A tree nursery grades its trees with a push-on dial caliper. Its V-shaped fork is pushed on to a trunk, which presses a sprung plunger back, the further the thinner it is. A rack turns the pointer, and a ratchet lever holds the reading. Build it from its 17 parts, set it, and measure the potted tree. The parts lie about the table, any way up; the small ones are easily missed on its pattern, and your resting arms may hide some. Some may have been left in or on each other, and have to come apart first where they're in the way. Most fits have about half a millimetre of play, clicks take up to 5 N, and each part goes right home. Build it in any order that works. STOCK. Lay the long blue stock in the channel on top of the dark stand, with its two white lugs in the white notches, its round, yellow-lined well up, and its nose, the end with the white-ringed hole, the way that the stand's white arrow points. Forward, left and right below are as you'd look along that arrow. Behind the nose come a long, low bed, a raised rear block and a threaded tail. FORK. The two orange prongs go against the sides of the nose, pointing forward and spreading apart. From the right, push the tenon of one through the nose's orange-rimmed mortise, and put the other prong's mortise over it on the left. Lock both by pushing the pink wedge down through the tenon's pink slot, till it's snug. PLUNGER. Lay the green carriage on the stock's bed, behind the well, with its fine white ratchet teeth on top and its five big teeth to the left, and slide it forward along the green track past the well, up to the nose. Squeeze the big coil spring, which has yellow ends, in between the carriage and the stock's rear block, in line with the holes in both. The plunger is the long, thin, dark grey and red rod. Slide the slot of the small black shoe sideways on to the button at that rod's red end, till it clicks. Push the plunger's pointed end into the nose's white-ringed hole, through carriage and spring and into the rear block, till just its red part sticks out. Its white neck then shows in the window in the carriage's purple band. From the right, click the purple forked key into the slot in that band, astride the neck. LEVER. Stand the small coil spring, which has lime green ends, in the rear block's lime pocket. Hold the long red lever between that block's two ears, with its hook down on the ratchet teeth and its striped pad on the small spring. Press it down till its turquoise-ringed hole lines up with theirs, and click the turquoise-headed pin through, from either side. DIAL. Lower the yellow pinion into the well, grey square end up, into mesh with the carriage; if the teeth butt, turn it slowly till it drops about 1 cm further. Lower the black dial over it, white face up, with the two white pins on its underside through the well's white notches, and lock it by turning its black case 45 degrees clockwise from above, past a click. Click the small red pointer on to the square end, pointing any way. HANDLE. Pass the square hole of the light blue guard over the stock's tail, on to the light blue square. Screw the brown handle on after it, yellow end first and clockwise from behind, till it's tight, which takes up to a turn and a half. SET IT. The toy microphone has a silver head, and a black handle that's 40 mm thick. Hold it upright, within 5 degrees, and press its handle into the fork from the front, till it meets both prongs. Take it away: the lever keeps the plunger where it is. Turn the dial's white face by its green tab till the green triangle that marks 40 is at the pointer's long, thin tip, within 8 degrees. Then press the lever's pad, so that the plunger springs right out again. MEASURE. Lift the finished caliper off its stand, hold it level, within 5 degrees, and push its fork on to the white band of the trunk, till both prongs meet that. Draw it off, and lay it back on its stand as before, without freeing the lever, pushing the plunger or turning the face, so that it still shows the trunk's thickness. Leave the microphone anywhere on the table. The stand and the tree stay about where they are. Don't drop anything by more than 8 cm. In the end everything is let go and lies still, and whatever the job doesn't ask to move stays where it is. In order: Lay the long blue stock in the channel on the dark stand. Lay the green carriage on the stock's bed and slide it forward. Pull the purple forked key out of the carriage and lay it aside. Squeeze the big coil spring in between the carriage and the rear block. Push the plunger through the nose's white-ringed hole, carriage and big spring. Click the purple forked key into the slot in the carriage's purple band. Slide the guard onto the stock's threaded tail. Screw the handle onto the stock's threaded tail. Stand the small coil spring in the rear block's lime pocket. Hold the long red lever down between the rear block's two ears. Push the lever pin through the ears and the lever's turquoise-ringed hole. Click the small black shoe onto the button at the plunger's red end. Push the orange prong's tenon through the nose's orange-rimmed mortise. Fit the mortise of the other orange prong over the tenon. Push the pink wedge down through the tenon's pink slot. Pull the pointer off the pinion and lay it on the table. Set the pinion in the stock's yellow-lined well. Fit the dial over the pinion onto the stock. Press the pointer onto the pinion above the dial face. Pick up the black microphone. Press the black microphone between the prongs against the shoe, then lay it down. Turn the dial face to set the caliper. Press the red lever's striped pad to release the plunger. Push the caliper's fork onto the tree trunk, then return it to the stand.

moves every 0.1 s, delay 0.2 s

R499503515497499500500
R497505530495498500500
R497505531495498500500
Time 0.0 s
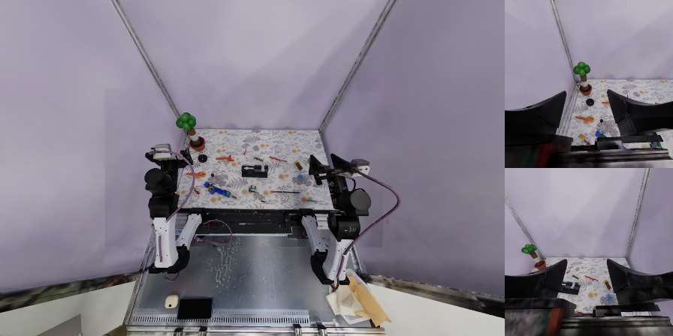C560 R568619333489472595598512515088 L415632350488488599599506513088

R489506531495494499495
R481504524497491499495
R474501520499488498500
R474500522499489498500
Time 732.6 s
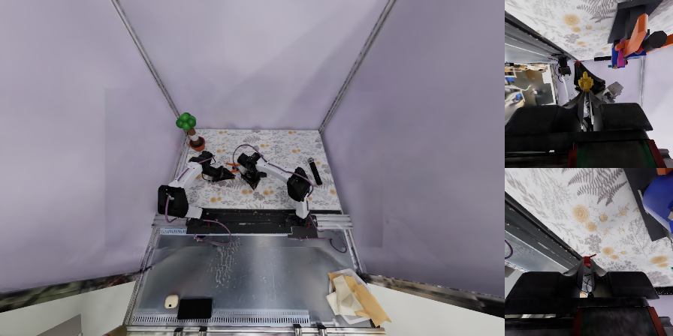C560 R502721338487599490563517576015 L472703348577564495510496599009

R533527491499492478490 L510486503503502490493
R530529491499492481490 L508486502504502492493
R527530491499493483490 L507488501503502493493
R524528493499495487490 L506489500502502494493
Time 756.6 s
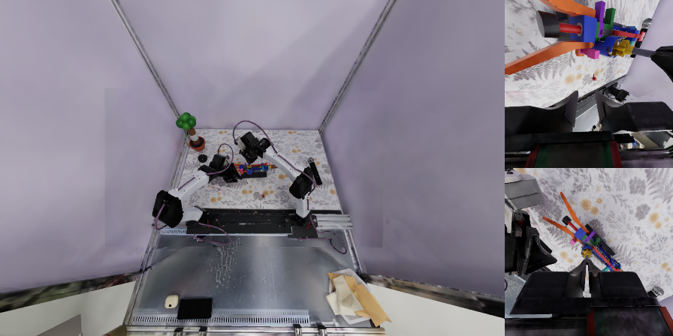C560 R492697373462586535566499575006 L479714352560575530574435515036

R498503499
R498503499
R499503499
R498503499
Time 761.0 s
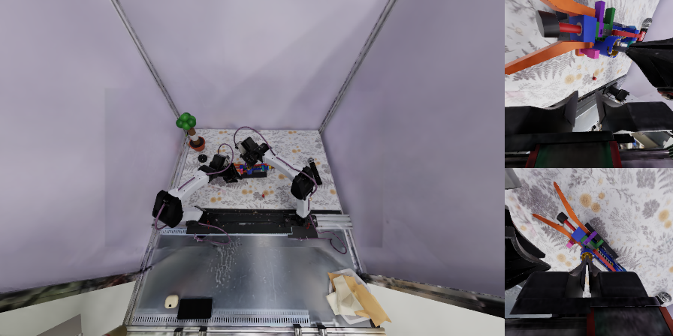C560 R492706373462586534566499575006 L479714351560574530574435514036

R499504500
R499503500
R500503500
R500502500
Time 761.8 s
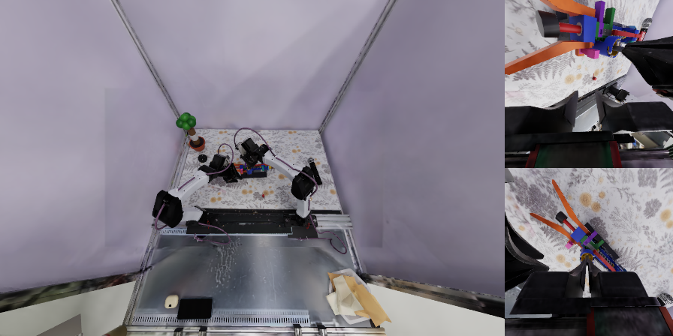C560 R492708373462586535566499575006 L479714351560574530574435514036

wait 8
R500500500
R500499500
R501500499500500499519
R502500498499500499519
R504495496499500499517
R506491494498500498500
R507485493
R508478492
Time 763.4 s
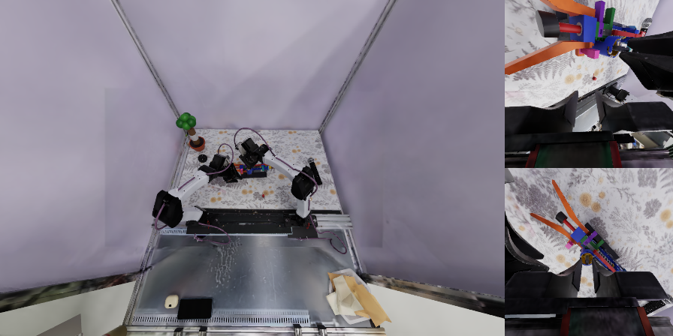C560 R492708373462586535566499575023 L479714351560574530574435514036

R506468494500500500500
R505462496502500502500
R505469496
R505477495
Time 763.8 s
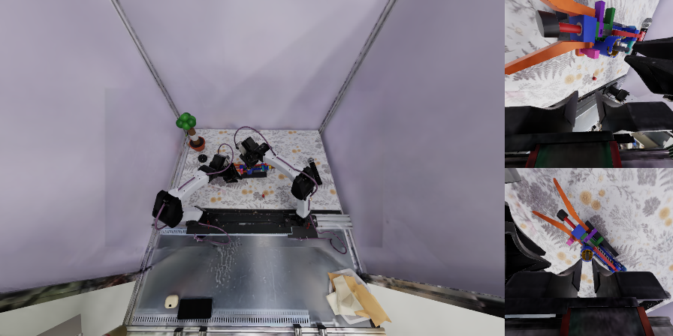C560 R493705372463586534566499575023 L479714351560574530574435514036

R505485495
R504489496
R503489496
R503489497
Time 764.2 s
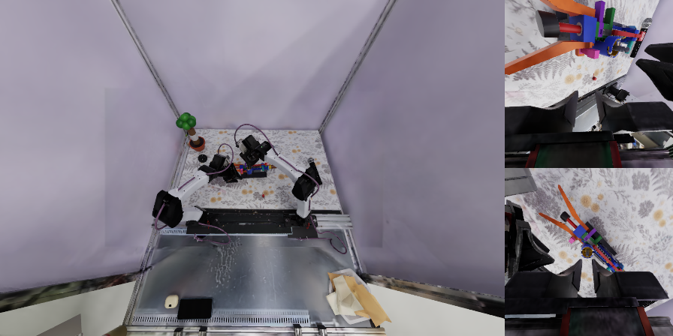C560 R493700371461585535566499575023 L479714351560574530574435514036

R502490498
R502493498
R502496498
R501498499
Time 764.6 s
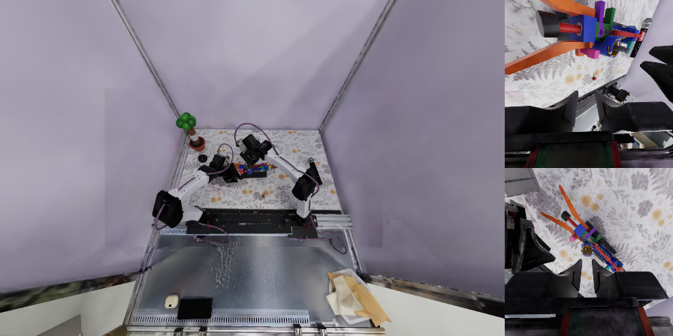C560 R494698371462585535566499575023 L479714351560574530574435514036

hold
hold
hold
hold
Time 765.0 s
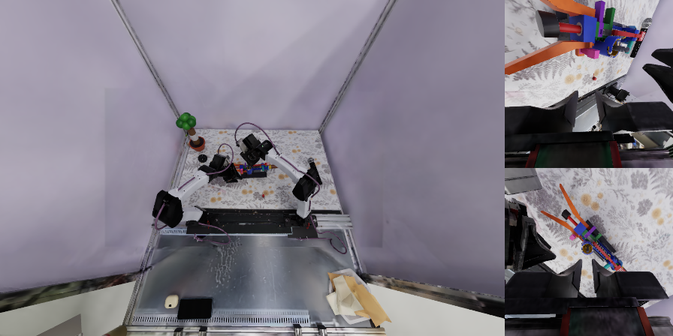C560 R494698370462586535566499575023 L479714351560574530574435514036

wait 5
L491501503501503504506
L482502505502506508506
L473503508504508512500
L469503510504510514500
L464502515505510516506
L461500520506510517506
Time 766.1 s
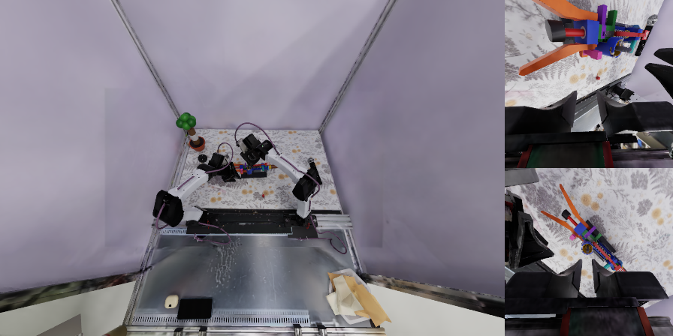C560 R494698370462586535566499575023 L475714353557577529578438510041

L458497524507509517500
L456497526508508518507
L456497526508508518506
L456498526508508519505
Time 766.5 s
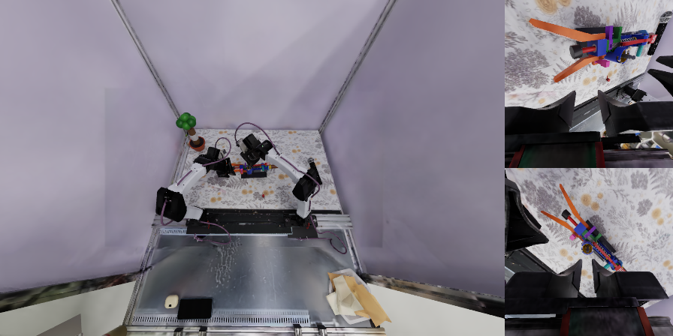C560 R494698370462586535566499575023 L466712359550581530585448500048

L455499527508509519506
L454500528508509519506
L455501527507508519500
L455502528507508519500
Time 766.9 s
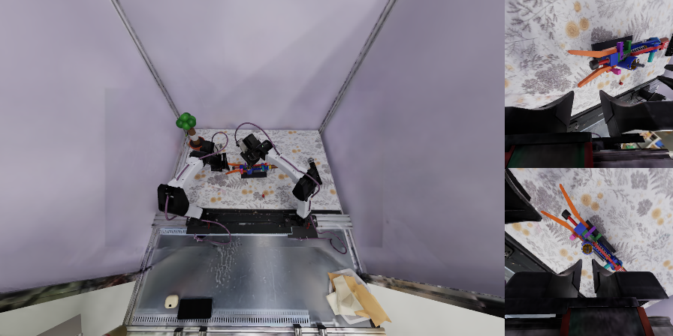C560 R494698370462586535566499575023 L455710368540585535592461490056

L455502529508508519500
L454502529508508518500
L453503530508507518500
L454504532508507519500
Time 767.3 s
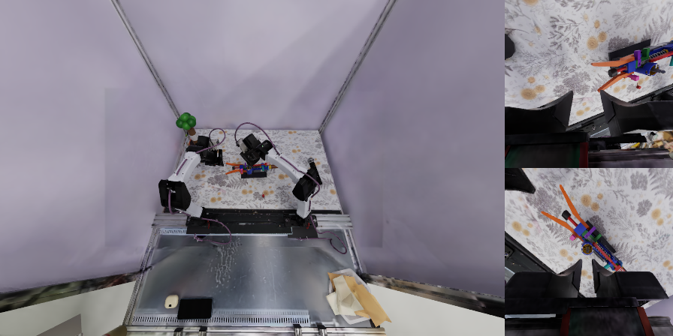C560 R494697370461585535566499575023 L443709377530587540595476481058

L454504533509507519500
L454505535510507519500
L452505536511507519500
L453504536511507518500
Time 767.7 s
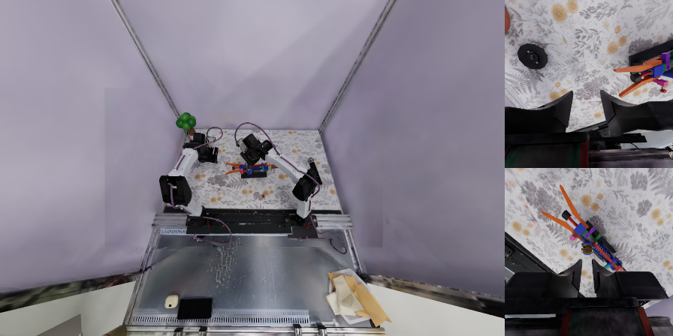C560 R494697370461585535566499575023 L432711384520588543596491474058

L453504537511507518500
L453504538511506519500
L458503534510505517500
L461504532509504515500
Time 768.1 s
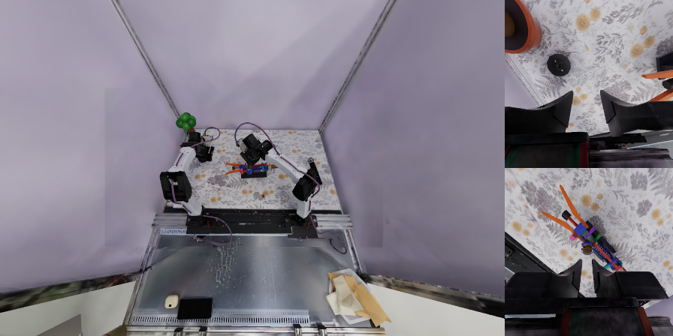C560 R494697370461585535566499575023 L421714392511587549594506468058

L465504529508503513500
L468504526508502512500
L474507521506501509500
L480508516504500507500
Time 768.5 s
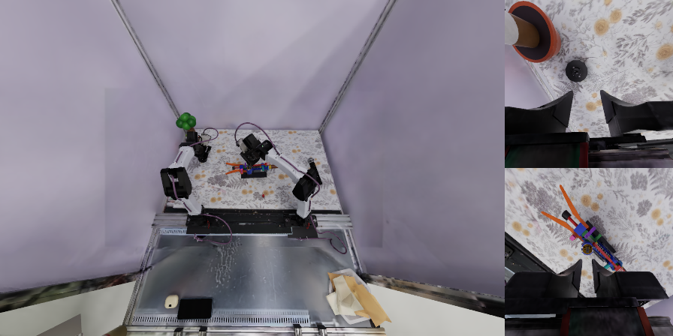C560 R494697370461585535566499575023 L412717399504584554591519464058

L484512511501500505500
L486514507500499504500
L487514505499499503500
L487514504499498503500
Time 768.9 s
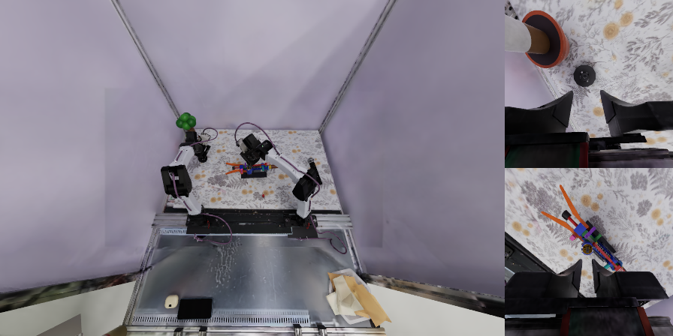C560 R494697370461585535566499575023 L409719403501582557590524463058

L488515503498498503500
L488516502498498502500
L488513501498498502500
L489510500499498502500
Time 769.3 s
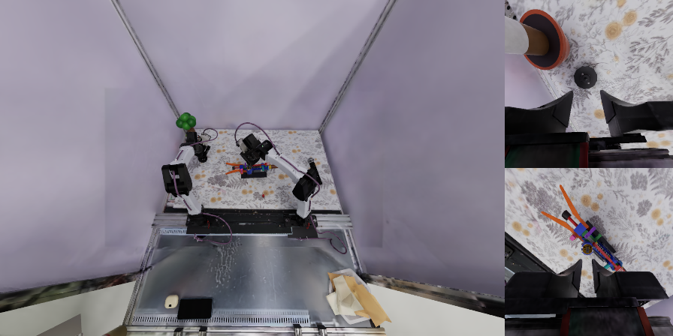C560 R494697370461585535566499575023 L408721404501583556590524463058

L490508500
L491508500
L491508499
L491508499
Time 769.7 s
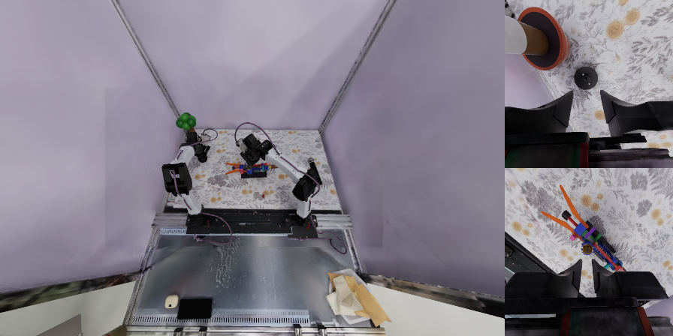C560 R494697370461585535566499575023 L408722405501583556590524463058

L492508498
L494507498
L497504498
hold
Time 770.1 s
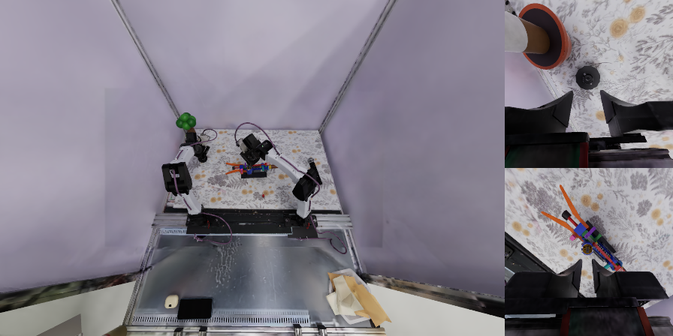C560 R494697370461585535566499575023 L406723405500583556590525464058

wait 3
L500506502499500501500
L500513504498499502500
L501519507496499502493
L501522508495499502493
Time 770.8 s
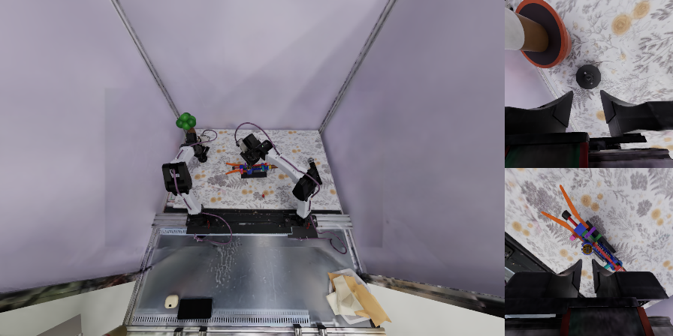C560 R494697370461585535566499575023 L405724405498583555590526464058

L502513508497500502494
L503505511
L504498515503501501500
L505494516504501500500
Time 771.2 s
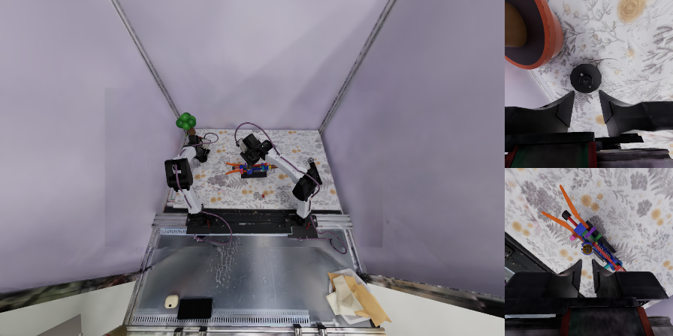C560 R494697370461585535566499575023 L404734404496587548590524464052

L505497515503501500500
L505497515503501500500
L505495515504501500500
L504496514504501500495
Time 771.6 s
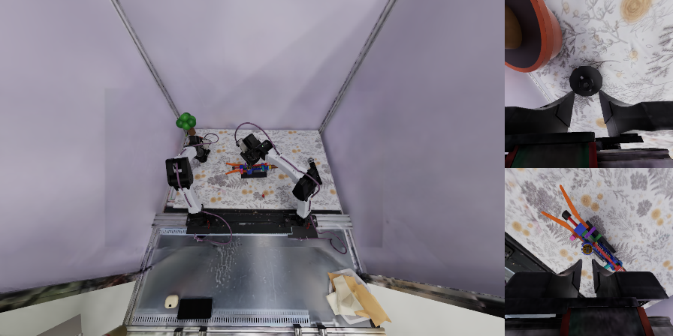C560 R494697370461585535566499575023 L403736405495588548590525464051

L504497513503501500495
L504499513
L504500511
L505500509
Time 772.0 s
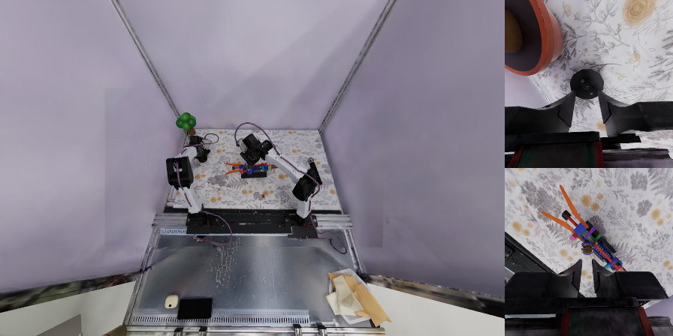C560 R494697370461585535566499575023 L403737406495587549590525464047

L505500507
L506500506
L506500506
L506500506
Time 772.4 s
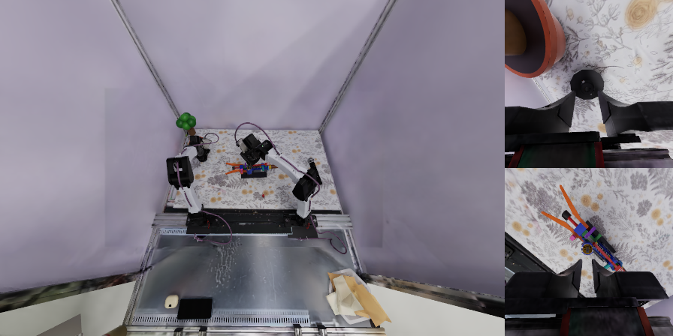C560 R494697370461585535566499575023 L403737408494586550590526465047

L506500505
L505500503
L505500501
L504500501
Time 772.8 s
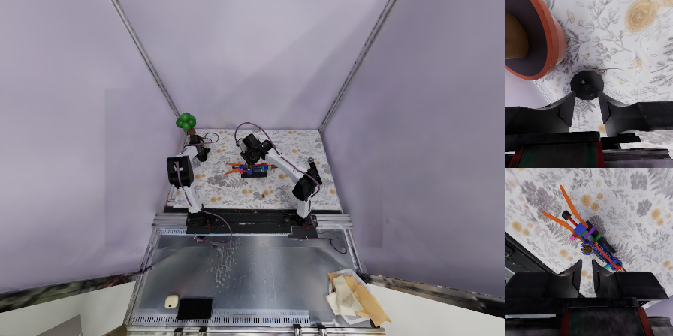C560 R494697370461585535566499575023 L403737409494586550590526464047

L504500501
L503500501
L502500500
hold
hold
